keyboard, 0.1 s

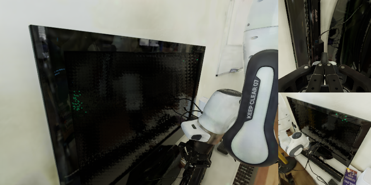R 200 445 433, -21 97 15, -77 -26 58, 0. Camera 535, 0 30 95, 100 -2 0

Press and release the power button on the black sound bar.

> r9 z40
